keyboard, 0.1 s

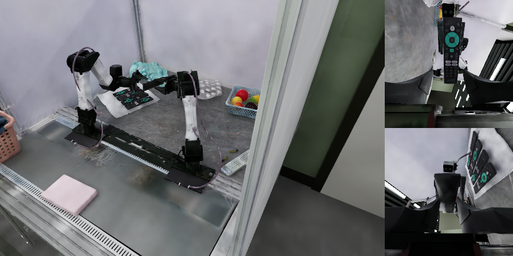R -207 749 1320, -84 5 53, -6 98 -19, 44. L -269 748 1288, 100 8 -1, 8 -98 20, 86. Camera 902, 0 64 77, 100 0 0

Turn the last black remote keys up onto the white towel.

R> x44 L> d3
